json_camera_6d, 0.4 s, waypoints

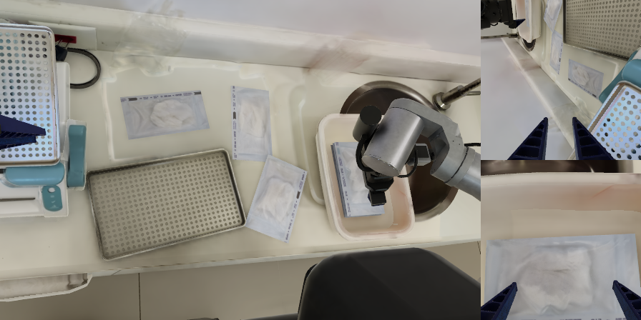R 293 35 975, 18 25 95, 11 96 -27, 96. L -285 -32 581, 61 0 79, -75 33 58, 27. Camera 852, 34 -28 -90
{"right": {"position": [0.293, 0.035, 0.975], "rotation": [0.978, -0.152, -0.144, 0.109, 0.957, -0.269], "gripper": 0.096}, "left": {"position": [-0.285, -0.032, 0.581], "rotation": [0.258, 0.945, -0.199, -0.748, 0.326, 0.578], "gripper": 0.027}}

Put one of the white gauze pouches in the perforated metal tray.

{"right": {"position": [0.232, 0.035, 0.901], "rotation": [0.913, -0.402, 0.070, 0.407, 0.882, -0.237], "gripper": 0.092}, "left": {"position": [-0.285, -0.032, 0.581], "rotation": [0.258, 0.945, -0.199, -0.748, 0.326, 0.578], "gripper": 0.028}}
